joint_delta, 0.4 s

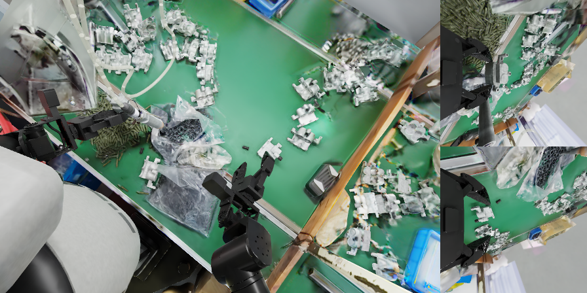R joints -6 -63 53 -131 0 42 -15, 414 -191 126, 80 24 -55, 60 -35 72, 88. L joints 60 37 -1 -135 68 -4 20, 268 247 124, 80 -13 -58, 27 -79 55, 66. Camera 245 -175 915, 16 12 -98, 61 -80 0

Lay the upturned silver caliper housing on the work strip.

R595365556540623227381499 L637573511503356493333459
